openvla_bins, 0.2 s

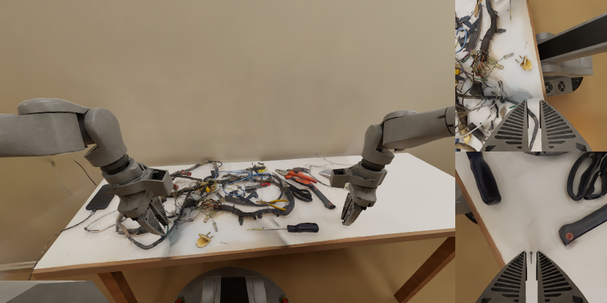R 437 252 678, 0 87 49, 31 -47 83, 19. L -192 223 541, 20 80 57, -4 59 -81, 23. Base. Camera 576, 0 -87 -50

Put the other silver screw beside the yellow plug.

128 130 129 128 128 128 35 128 128 128 128 128 128 54 128 128 128
